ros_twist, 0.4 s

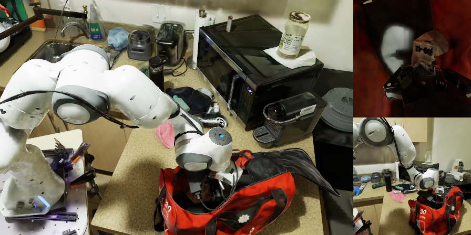R 600 -161 56, 1 0 -100, 9 100 0, 55. Camera 319 -641 1059, 19 65 -73, 96 -28 0

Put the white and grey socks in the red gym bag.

twist: {linear: {x: -0.001, y: 0.000, z: -0.001}, angular: {x: 0.00, y: 0.00, z: 0.00}}
gripper: {position: 0.015}
